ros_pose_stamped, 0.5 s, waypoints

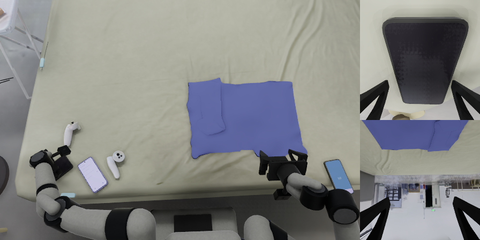R 278 -254 383, 79 0 -62, 0 100 0, 89. L 352 639 29, -9 15 -98, -77 -63 -3, 89. Camera 46 46 1167, 42 0 -91, -4 -100 -2
right_pose: {position: {x: 0.2779, y: -0.2543, z: 0.3834}, orientation: {x: 0.001, y: 0.899, z: 0.000, w: 0.439}}
right_gripper: {position: 0.0894}
left_pose: {position: {x: 0.3520, y: 0.6390, z: 0.0288}, orientation: {x: -0.900, y: 0.426, z: 0.073, w: 0.049}}
left_gripper: {position: 0.0892}

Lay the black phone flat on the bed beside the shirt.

right_gripper: {position: 0.0891}
left_pose: {position: {x: 0.3496, y: 0.6361, z: 0.0144}, orientation: {x: -0.900, y: 0.426, z: 0.075, w: 0.044}}
